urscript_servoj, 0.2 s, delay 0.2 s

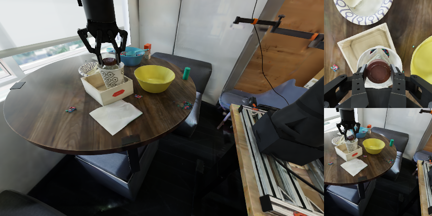R joints -183 -59 83 -113 -90 38, 684 96 134, 0 0 -100, -66 -75 0, 41. Camera 396 421 291, 19 -73 -66, -94 -33 10
servoj([-3.1988, -1.0331, 1.4428, -1.9785, -1.5679, 0.6647])
rq_move(131)

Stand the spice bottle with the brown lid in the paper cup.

servoj([-3.2010, -1.0329, 1.4474, -1.9821, -1.5674, 0.6634])
rq_move(250)
